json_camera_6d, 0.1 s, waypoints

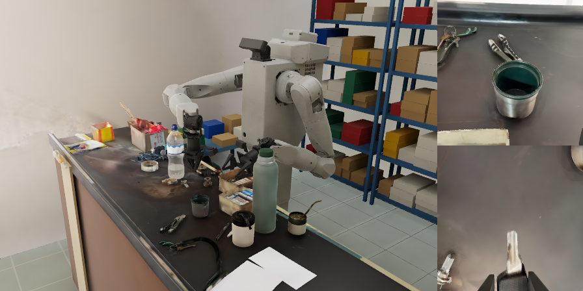R -104 98 1739, 2 94 34, -39 32 -86, 21. L 51 112 1685, -78 51 -37, -57 -30 77, 89. Camera 844, 0 -94 -34
{"right": {"position": [-0.104, 0.098, 1.739], "rotation": [0.919, 0.120, -0.375, -0.393, 0.317, -0.863], "gripper": 0.021}, "left": {"position": [0.051, 0.112, 1.685], "rotation": [-0.277, -0.806, -0.523, -0.565, -0.303, 0.767], "gripper": 0.089}}

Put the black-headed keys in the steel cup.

{"right": {"position": [-0.097, 0.125, 1.683], "rotation": [0.909, 0.253, -0.332, -0.395, 0.264, -0.880], "gripper": 0.000}, "left": {"position": [0.050, 0.109, 1.686], "rotation": [-0.278, -0.806, -0.523, -0.565, -0.303, 0.767], "gripper": 0.089}}
